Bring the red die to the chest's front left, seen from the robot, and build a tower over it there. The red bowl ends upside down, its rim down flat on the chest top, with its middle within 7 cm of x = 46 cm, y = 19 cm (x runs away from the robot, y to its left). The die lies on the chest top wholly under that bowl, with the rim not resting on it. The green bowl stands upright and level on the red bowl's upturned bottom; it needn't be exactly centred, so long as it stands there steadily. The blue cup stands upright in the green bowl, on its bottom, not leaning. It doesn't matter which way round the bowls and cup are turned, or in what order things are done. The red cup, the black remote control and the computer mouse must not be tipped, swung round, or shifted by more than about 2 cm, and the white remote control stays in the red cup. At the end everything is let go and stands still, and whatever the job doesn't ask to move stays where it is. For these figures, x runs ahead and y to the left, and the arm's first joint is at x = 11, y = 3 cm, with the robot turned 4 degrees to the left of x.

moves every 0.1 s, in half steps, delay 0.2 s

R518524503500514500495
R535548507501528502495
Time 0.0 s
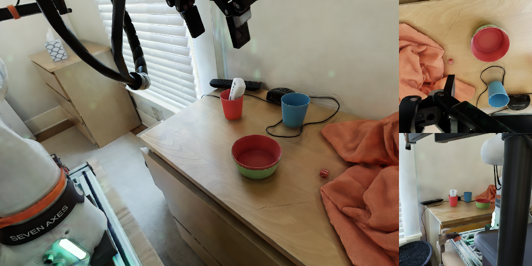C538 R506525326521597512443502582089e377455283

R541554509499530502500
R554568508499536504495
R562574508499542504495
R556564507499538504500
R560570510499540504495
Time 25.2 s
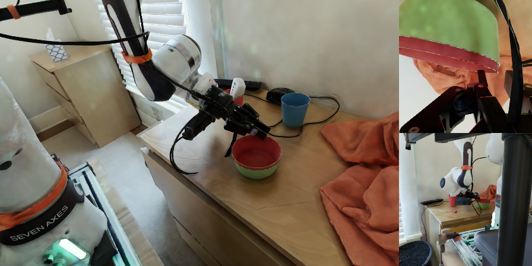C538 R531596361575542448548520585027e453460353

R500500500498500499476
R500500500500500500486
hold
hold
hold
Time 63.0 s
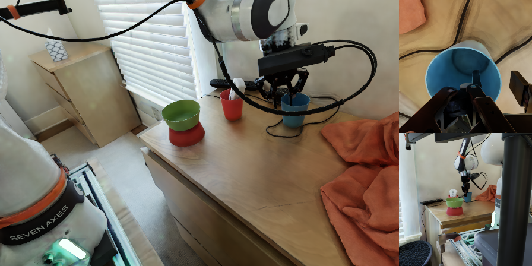C538 R549595391514599498402514510039e467459335

R497496497
R497496497
R497496497
R497496497
R497496497500500500462
R497496497500500500462
R497498497500500500464
R497498497500500500475
R495500497500500500485
R495500497500500500495
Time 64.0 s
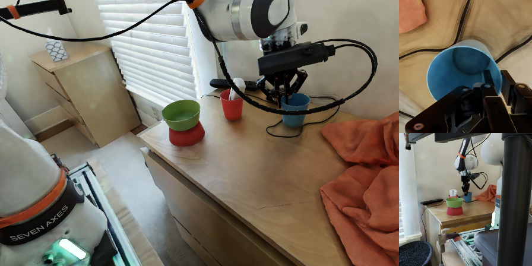C538 R550595391514599498402514510011e467459335

R495502497
R497500497
hold
hold
hold
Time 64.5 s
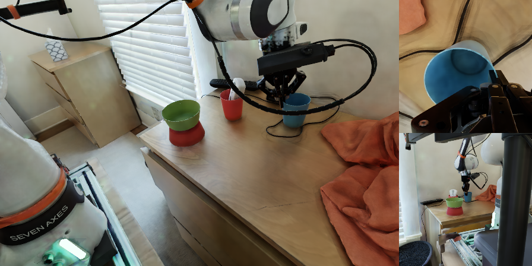C538 R549595390514599498402514510003e467458335

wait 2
R501452502
R501404502
R492360500
R478334498
R434346493
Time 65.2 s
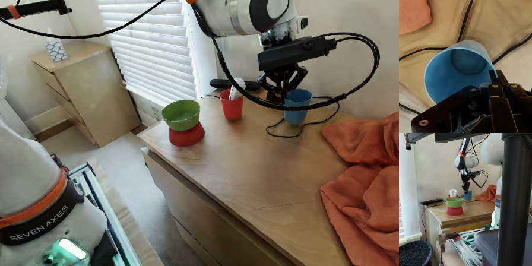C538 R550587390516599498402516511003e462455333

R396370485500498506498
R375420479500498508498
R370458476500496508498
R376484478502498509498
R403496485502498507498
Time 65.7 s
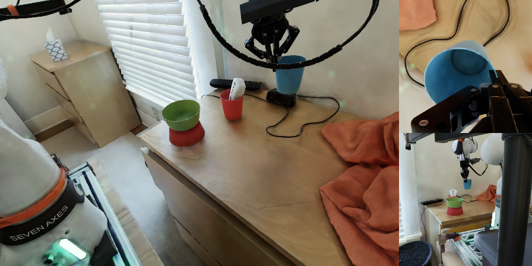C538 R538564389517599498402517511003e446444326

R407496490
R408496496
R399494500
R414494504
R412492506
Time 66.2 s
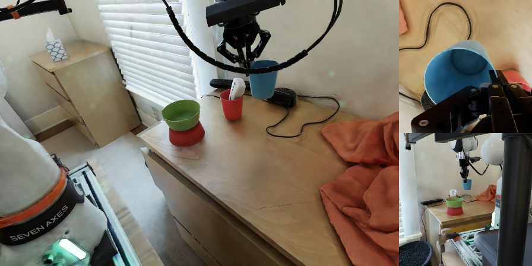C538 R523564386514599497402515510003e434440322

R409492507
R402492509
R418492512
R416490513
R413490516
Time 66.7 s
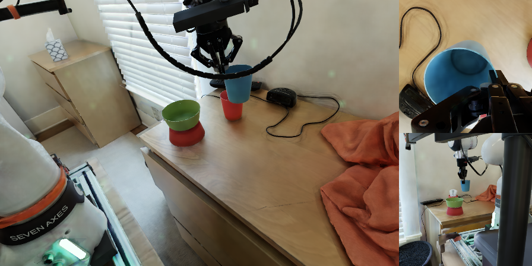C538 R505564385514599497401514510003e423439317

R402492518
R419492518
R415492517
R412492518
R401492522
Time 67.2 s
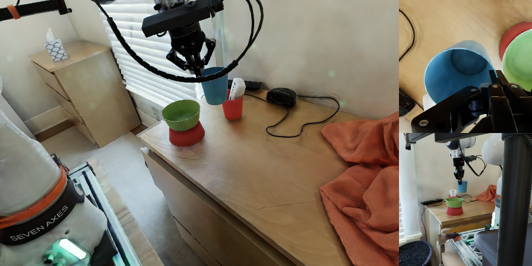C538 R491564387515599497402515510003e413439312

R416492519
R414498519
R411504518
R406510519
R423532517
